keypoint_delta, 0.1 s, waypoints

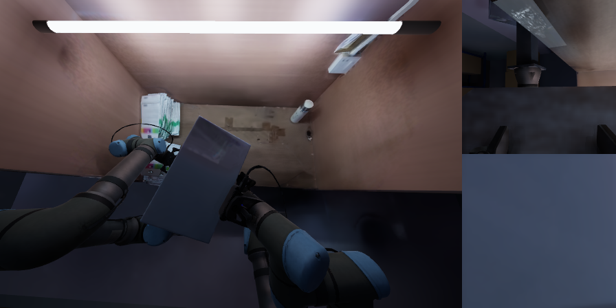R -25 495 6, -49 76 43, 49 -17 86, 87. L -281 733 119, 88 25 -41, 42 0 91, 88. Camera 895, -2 97 25, 100 2 0

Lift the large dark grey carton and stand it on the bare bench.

R522507534496496493484494499 L507500515498502504508503509
